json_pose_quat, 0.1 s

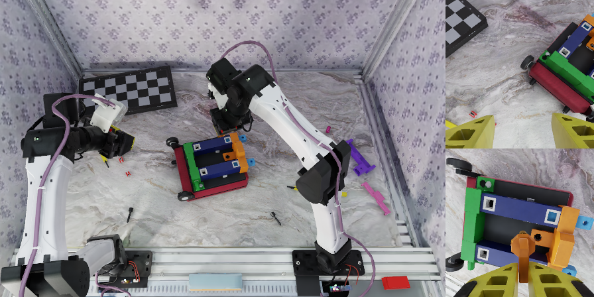R 320 -6 220, 15 24 -96, 43 -89 -16, 6. L 269 256 271, 55 -41 -73, -53 -84 7, 41. Camera -170 -2 953, 50 0 -86, 0 -100 0
{"right": {"position": [0.320, -0.006, 0.220], "rotation": [0.103, -0.967, -0.213, -0.098], "gripper": 0.006}, "left": {"position": [0.269, 0.256, 0.271], "rotation": [0.133, 0.895, -0.247, 0.346], "gripper": 0.041}}

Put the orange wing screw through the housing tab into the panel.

{"right": {"position": [0.306, -0.018, 0.184], "rotation": [0.033, -0.997, -0.063, -0.026], "gripper": 0.000}, "left": {"position": [0.243, 0.311, 0.256], "rotation": [0.048, 0.958, -0.076, 0.271], "gripper": 0.042}}
